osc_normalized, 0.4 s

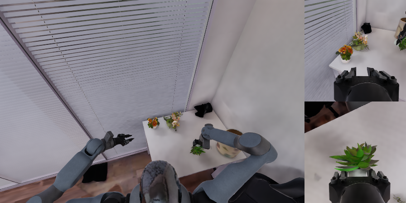R 435 -353 83, 10 7 -99, 21 97 9, 52. L 440 180 280, 49 -63 -60, -79 -61 0, 31. Camera -70 13 1240, 67 0 -74, -2 -100 -3

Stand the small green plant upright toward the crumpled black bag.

[0.017, -0.079, 0.050, 0.191, -0.530, -0.553, 0.78, 0.000, 0.000, 0.000, 0.000, 0.000, 0.000, 0.40]
